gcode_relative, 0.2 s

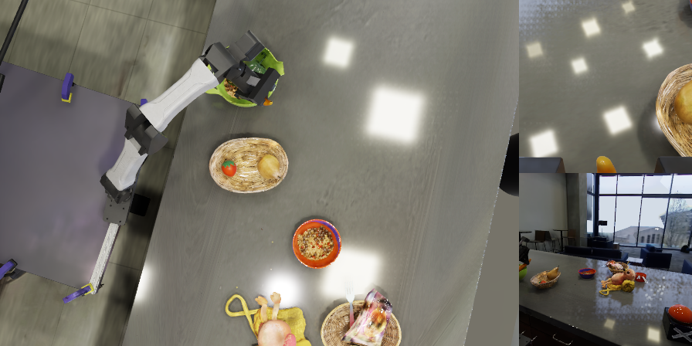R 363 330 126, 69 -26 -67, -37 -93 -3, 16. Camera 428 7 1439, -2 9 -100, 98 22 0

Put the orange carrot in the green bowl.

G91 G1 X-0.5 Y0.2 Z-4.4 A-0.4 B0.3 C0.2 S0.0
